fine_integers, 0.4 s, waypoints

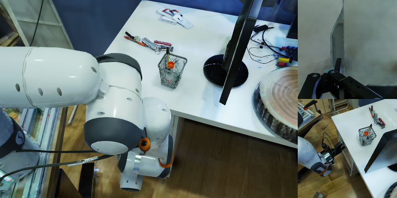R 370 289 -115, 15 99 0, 0 0 100, 88. Camera 362 -338 748, 5 63 -78, 100 -9 0
37018,28872,-11542,1642,21489,21413,8782

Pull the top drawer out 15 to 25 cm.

37078,28893,-11538,1637,21445,21437,8376
